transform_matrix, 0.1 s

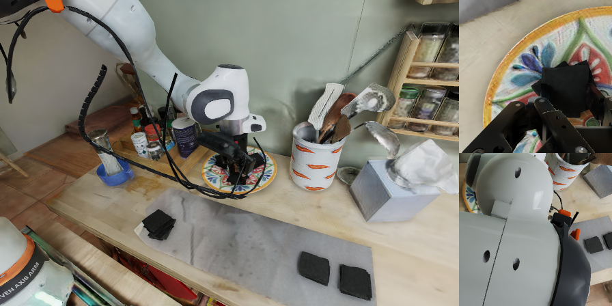R 514 -252 29, -6 -3 -100, 25 97 -4, 44. Camera 34 -536 524, 68 44 -58, 49 -87 -7
matrix: -0.966 0.252 -0.064 0.514 0.254 0.967 -0.025 -0.252 0.055 -0.041 -0.998 0.029; gripper: 0.044

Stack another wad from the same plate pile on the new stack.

matrix: -0.962 0.267 -0.065 0.514 0.269 0.963 -0.024 -0.251 0.056 -0.040 -0.998 0.038; gripper: 0.034
